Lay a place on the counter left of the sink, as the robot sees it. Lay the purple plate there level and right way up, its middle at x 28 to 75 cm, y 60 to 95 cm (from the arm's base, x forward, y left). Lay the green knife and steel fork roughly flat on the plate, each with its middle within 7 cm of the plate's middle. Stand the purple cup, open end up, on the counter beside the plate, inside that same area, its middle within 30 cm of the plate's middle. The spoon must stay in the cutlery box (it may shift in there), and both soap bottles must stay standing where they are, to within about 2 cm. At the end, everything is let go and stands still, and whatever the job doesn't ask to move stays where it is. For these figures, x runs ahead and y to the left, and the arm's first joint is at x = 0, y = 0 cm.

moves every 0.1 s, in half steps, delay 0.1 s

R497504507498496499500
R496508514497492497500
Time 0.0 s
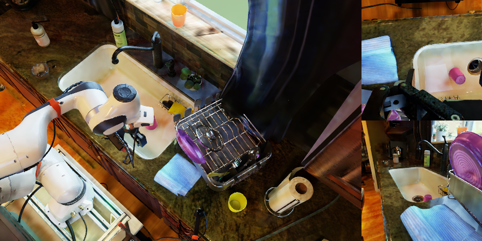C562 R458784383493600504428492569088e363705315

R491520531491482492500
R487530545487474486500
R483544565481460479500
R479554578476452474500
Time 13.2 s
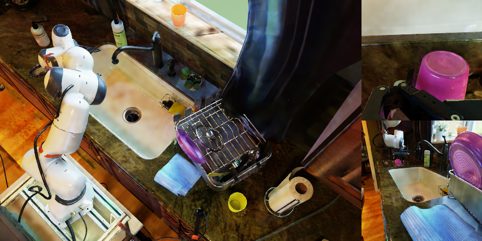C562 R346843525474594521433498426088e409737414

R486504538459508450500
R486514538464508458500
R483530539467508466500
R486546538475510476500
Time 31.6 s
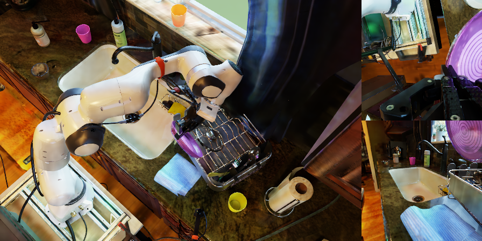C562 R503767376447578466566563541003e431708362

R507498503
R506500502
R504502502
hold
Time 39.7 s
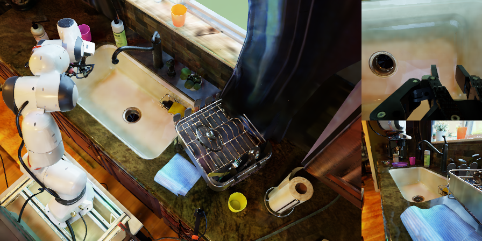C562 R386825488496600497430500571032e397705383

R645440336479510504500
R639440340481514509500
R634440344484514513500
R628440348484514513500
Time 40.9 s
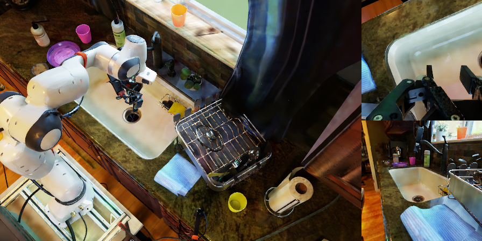C562 R456802427487595472454519587043e397696356

R634450377495506511500
R635456379500504511500
R638464381504500511500
R640470382507498509500
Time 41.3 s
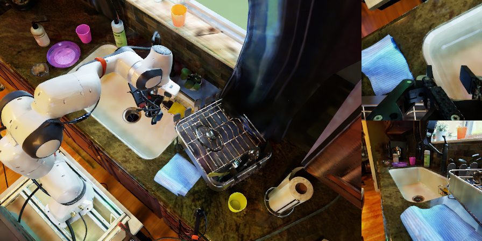C562 R478795407484594471460521589043e401696354

R642474383510494511500
R641476384513492510500
R645478386516492509500
R647480387517492507500
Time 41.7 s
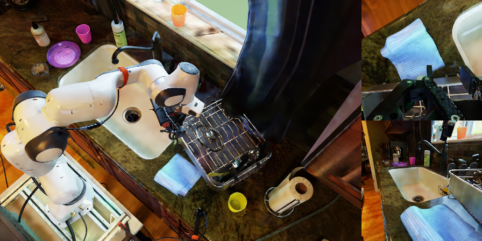C562 R500791387483596476462516591043e407697353

R649482392518492508500
R649486396521492507500
R636496412521492507500
R625504423520492509500
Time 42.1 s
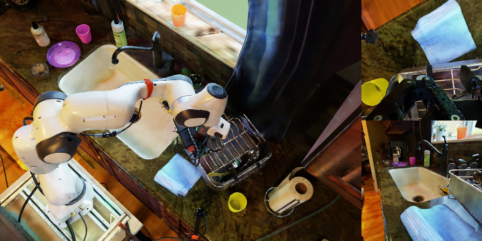C562 R522787367484597482462511592043e418700354

R600510445518492510500
R582514461518490510500
R557516483516490509500
R537516496514492508500
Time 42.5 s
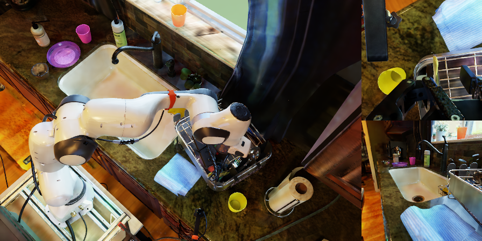C562 R537788354483598486462507592043e429706355

R518510508512492507500
R507504514511492505500
R502500516511492505500
R497500516511492505500
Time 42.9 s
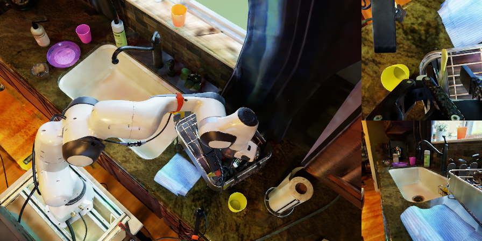C562 R541790353483598487461506592043e434708355

R496500515513492506500
R496502515513492506500
R497500512509494504500
R499500506505496504500
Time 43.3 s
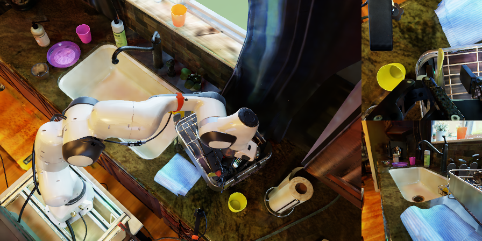C562 R540790354482598489459502591043e434709355

hold
hold
hold
hold
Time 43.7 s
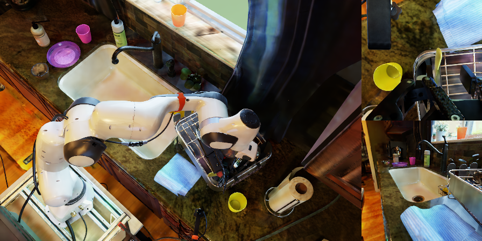C562 R540790355481598491458500591043e435709355

hold
hold
hold
R496508498
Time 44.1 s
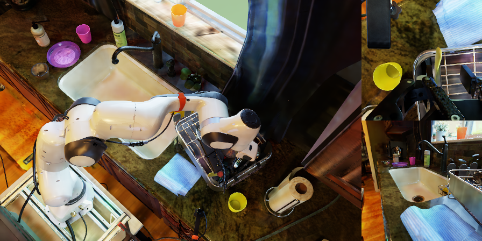C562 R541790355480598491458500591043e435709355

R496514498
R493532495
R492550494
R491568492
R491578492502502496500
R491578492
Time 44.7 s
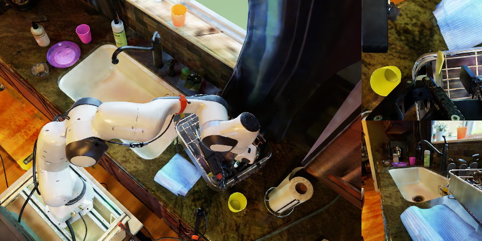C562 R540796354479597490458500591043e436710355

R490574493
R491558496
R490546498
R493532501
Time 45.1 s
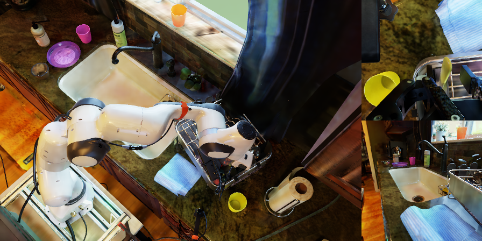C562 R538806353478597491459500591043e437710355

R496522500
R497514501
R497510501
R497508501501500494460
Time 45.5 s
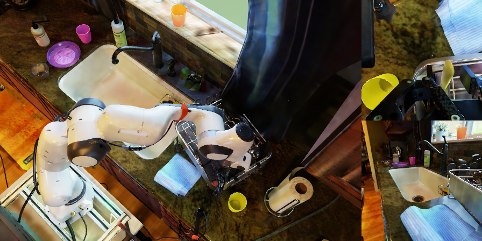C562 R538808353478597491459500591043e437710355

R499506502501500494460
R497506501501500494460
R497504501501500494468
R495502502502500496477
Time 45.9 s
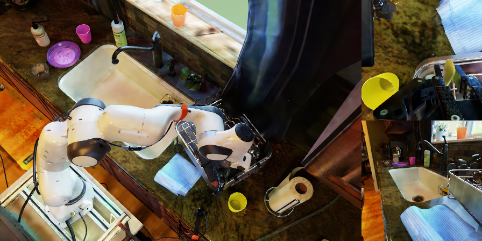C562 R538809353479597491459500591018e437710355

R493498501501500498486
R492496503501500498492
R493496501500500500492
R495494502500500500492
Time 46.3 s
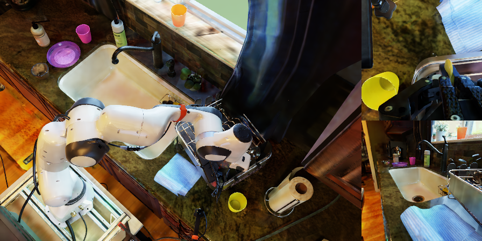C562 R538810353481598491459500591008e436710355

R496490500
R493474497
R487460494
R475432487
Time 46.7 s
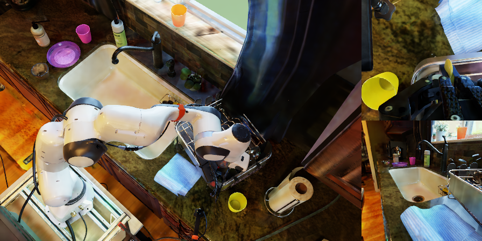C562 R537808353482598492459500591008e434708354

R460410481
R446388473
R437376464
R440384463494500504492
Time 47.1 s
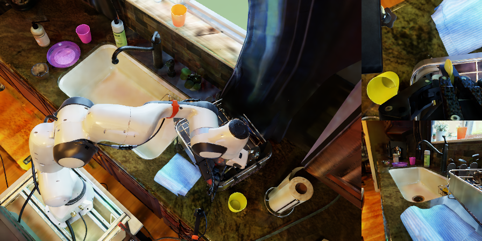C562 R533796352482598494459498591008e428705352

R443398465494500504492
R457428468494500504492
R468452473492500503492
R482476477491500505492
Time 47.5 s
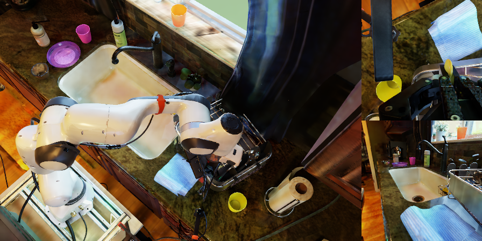C562 R526781349483598495459498591008e419700349

R489490480491498505492
R495498482491500505492
R496498483491500505492
R498496484491500505492
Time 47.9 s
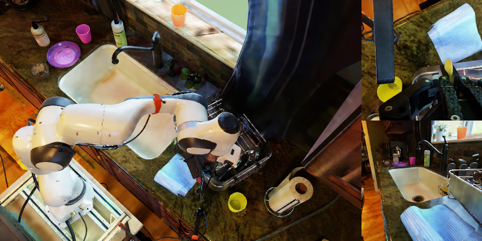C562 R525779349483598495459498591008e417700348

R498496484491500505492
R501494487494500504492
R503494493
R506496496
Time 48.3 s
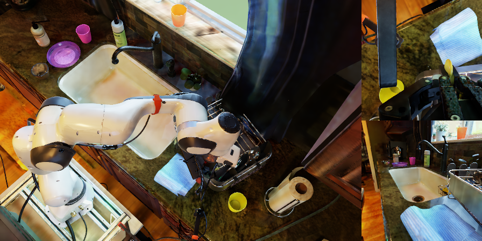C562 R523779347481598492459499591008e417700348

R507498499
R509502499
R506504501
R506504501
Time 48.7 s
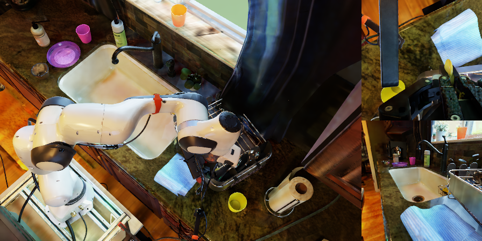C562 R524778347481598491459500591008e418700349

R504502502
hold
hold
hold
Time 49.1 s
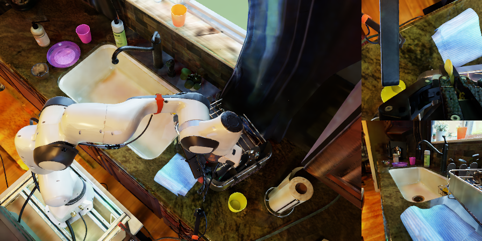C562 R525779347481598491459500591008e419700349

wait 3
R490498509503498499492
R481496518503494497493
R463490541509486495493
R443486561512480492493
R416480588518470488493
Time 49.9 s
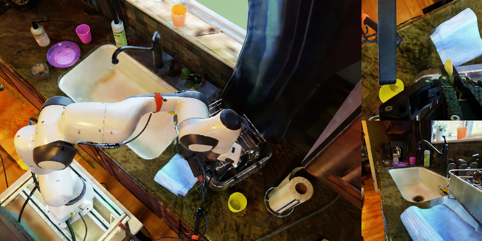C562 R523778349481598491457500590008e417700349

R399474609524462484493
R377476630528454481493
R360482642530450480493
R348496646529446484493
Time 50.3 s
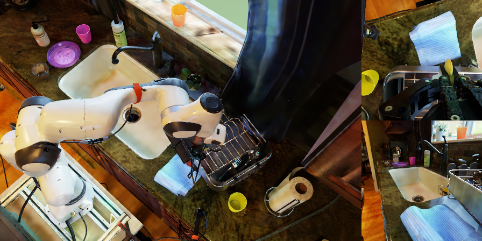C562 R512774365486599496443495582008e404696346

R343508643524446489493
R341526636517446492493
R344538631512446497493
R344550629506446501493
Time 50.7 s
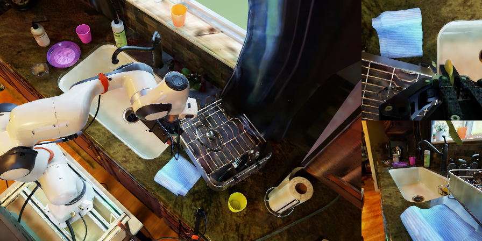C562 R490773386488599500424491564008e388695340

R348556626504446502493
R350560625503446503493
R351560623502446505493
R354560622501446507493
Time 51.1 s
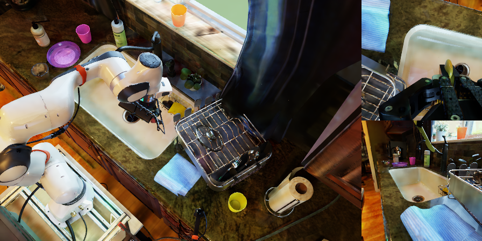C562 R467780406485599495410489543008e382695338

R356558621501446507493
R359558625501448507493
R360560627501448509493
R363564631505452509493
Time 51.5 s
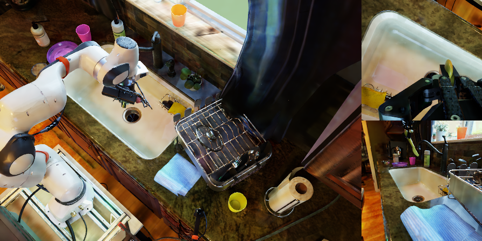C562 R443787424484598487403486519008e383695340

R364566633509456510493
R365564636517462512493
R366560638523466512492
R366558640530472511492
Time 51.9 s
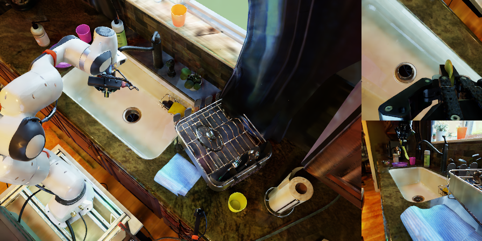C562 R421796442483598486402483497008e386695347

R366558640535476511492
R364558640539480510492
R363560637541482511492
R362564632538484512492
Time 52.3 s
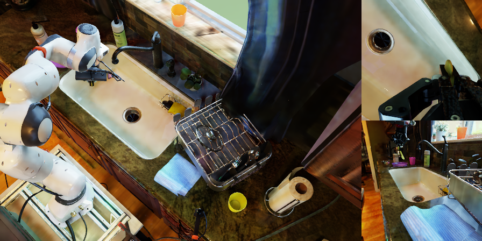C562 R400804463480598499403480483008e388695355

R364566629537488516492
R366570630529494523492
R366570634524498530492
R368572639518504538492
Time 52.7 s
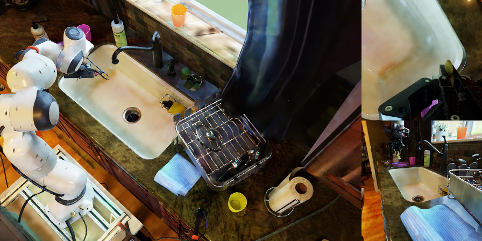C562 R378813481472595514406476475008e390698366

R370574646513510545492
R378576641507514549492
R388576635503516549492
R407572619502514542492
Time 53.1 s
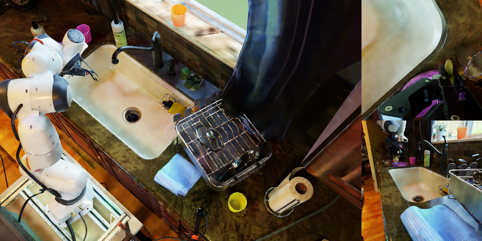C562 R357823498454587519412457479008e395706385

R424568605502512536492
R446558581503510528492
R462550562507508520492
R479538543508506512492
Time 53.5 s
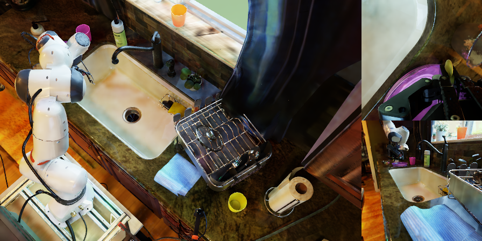C562 R346833510441578520420442485008e399717400

R492528529508504508492
R500516520507504503492
R503508514508502501492
R503502512508502501492
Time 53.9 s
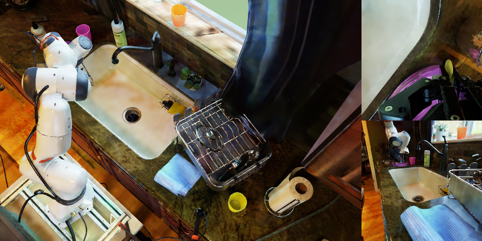C562 R343838513438576520422439486008e401722405

R504500511506502501492
R505498509506502501516
R505498509506502501516
R506500507506502501516
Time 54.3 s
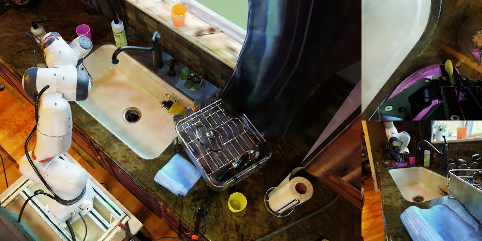C562 R343838513438575521422439486012e401723405

R504500506506502501508
R505500504
R504502502
R504502500
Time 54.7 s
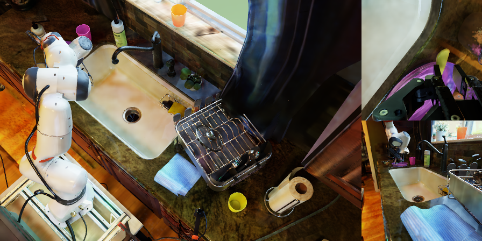C562 R343838515438575523422439485024e401723406

R503500497
R502500494
R501500494
R500500496
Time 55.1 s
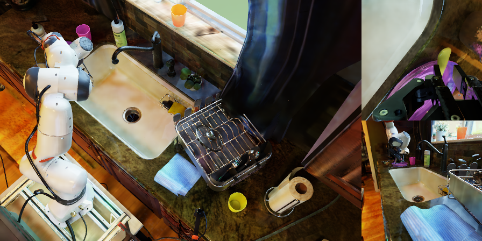C562 R344838515437574523422439485024e401723406

R500500496
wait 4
R505492498
R511486496
R523474486500498496500
R535462474499498491500
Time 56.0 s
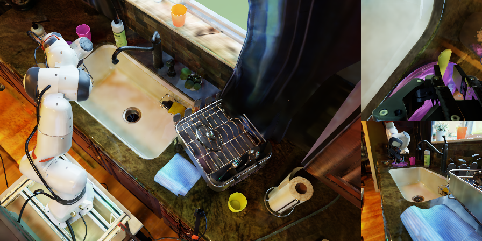C562 R344838515438575524422439485024e401723405

R553446449497492481500
R567434424494488473500
R590424397488484462500
R608416376483486453500
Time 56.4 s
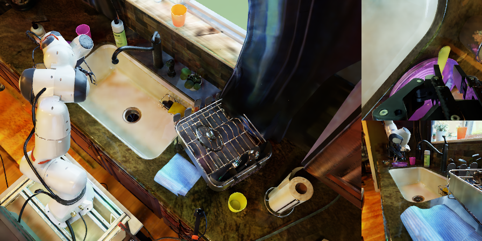C562 R350832511442578523418445481024e401717399

R625414360478494449500
R636416352474504450500
R646424352470520454506
R653430357467532460506
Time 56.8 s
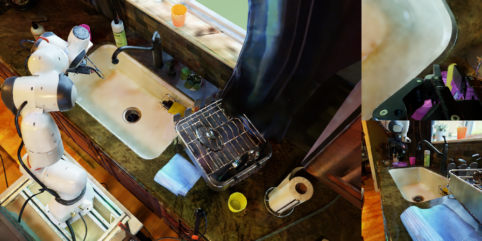C562 R368822495460591514409463482024e396705383

R662440367463548469507
R667446374462560477500
R672450383460568481500
R675452388461572483500
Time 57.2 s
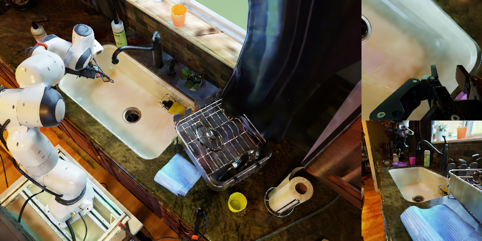C562 R391813478475597506404474508032e393698367

R672450393461576483500
R671450395461576483500
R669448396460576483506
R669446401460576483506
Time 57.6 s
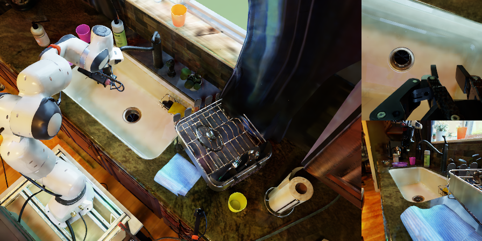C562 R416808462481598496412484545033e393696360

R669446405461576483505
R673450407461576483500
R675454408461576483500
R677460408461576483500
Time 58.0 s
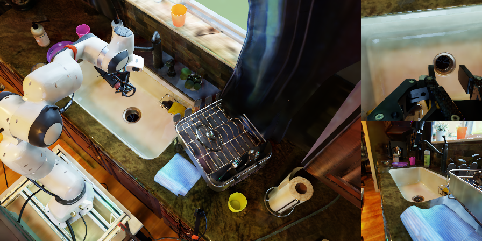C562 R441802447483598486435499576038e396696358

R678470411463576484500
R681478414463574484500
R683484413463574484500
R685486414463574484500
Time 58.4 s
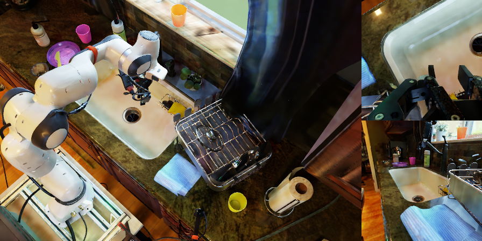C562 R465797432483596479466514593038e402697359

R686486412463574484500
R686486412463574484500
R688486413462572482500
R688486411462572482500
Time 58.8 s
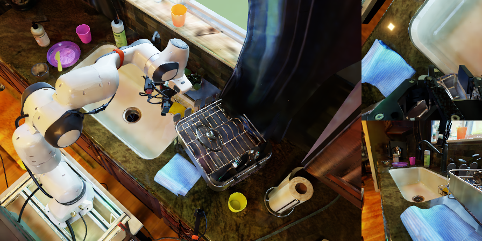C562 R490796418480594474502527596038e413701364

R688488411460568476500
R689488409460564472500
R689490409457558464500
R689488409456554461500
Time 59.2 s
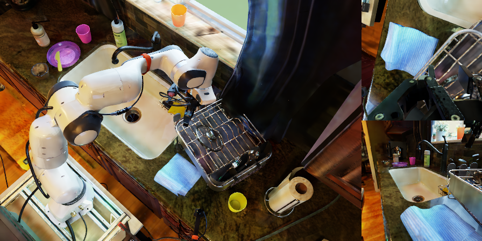C562 R516795404481593468535537586038e426708370

R687488409453550453500
R687486409452546449500
R677488413452542449500
R670488419454538450500
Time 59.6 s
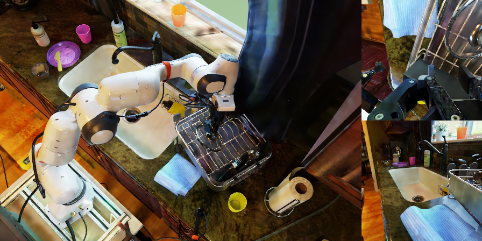C562 R541794389491589456562540568038e438718375

R650488434459532454500
R632488446464526458500
R601488463470520468500
R578486475474516474500
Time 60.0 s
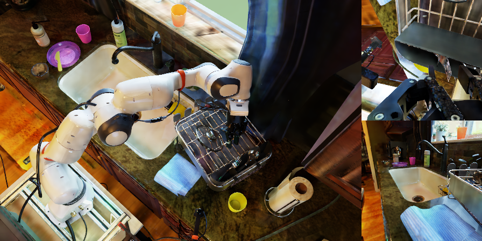C562 R561794378500582443577536552038e448730378

R549484488480512481500
R528482495484508487500
R515482500487506490500
R509480499488506493500
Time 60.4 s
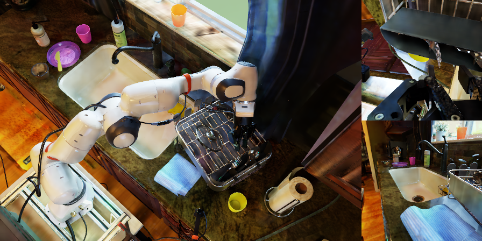C562 R568795376503580440581533548038e452737379

R505482498488506493500
R503484497487506494500
R504490500489504495500
R504494502493502497500
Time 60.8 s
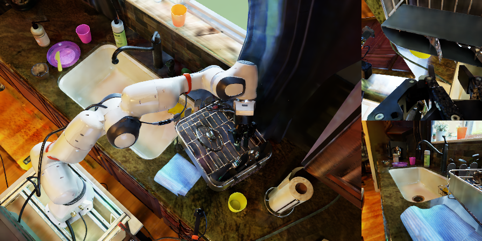C562 R568793376503578438583533546038e453738379

R503496503
R501496503
R499496502
R498496499
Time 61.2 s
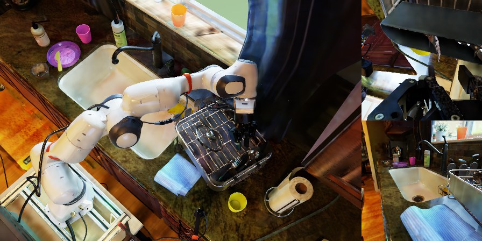C562 R569793376504576435584533544038e454740380

hold
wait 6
R495508496
R494512493
R494526484
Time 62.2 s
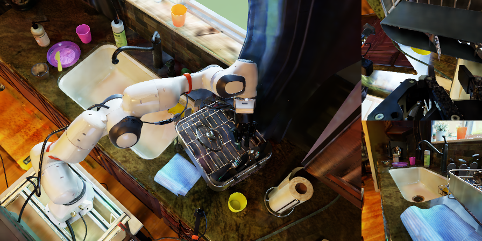C562 R569793376504576435584533544038e454740380

R495534476
R496546468
R494552463
R492550464
